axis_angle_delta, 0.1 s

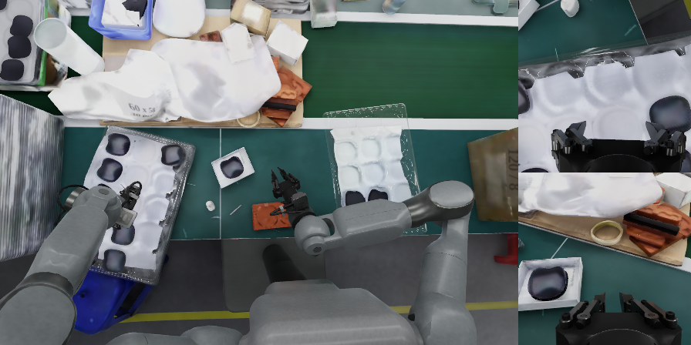R 404 38 107, 64 23 -73, 33 -94 0, 23. L 307 504 164, -1 5 -100, -89 45 3, 89. Camera 322 153 1128, 8 -6 -100, -5 -100 5

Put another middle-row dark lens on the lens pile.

right position: 0.0 0.0 0.0; rotation: 0.76 -0.12 -0.63 0.1; gripper: 2.3
left position: -5.0 3.8 -0.4; rotation: -0.16 -0.04 0.99 9.7; gripper: 8.9
